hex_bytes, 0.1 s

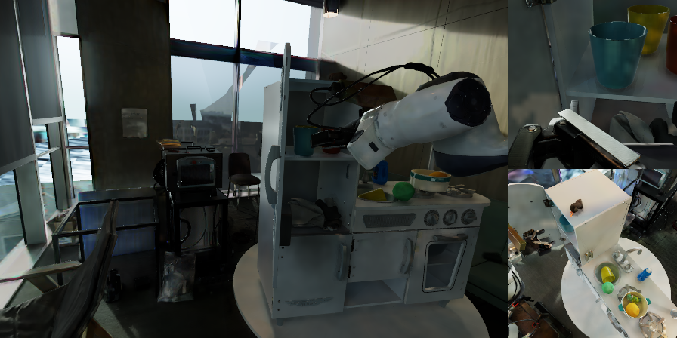R 194 77 683, -33 31 89, 94 5 33, 89. Camera 282, 1 21 98, 100 -3 0

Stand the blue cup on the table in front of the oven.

8057FF7FC7F87FF804000
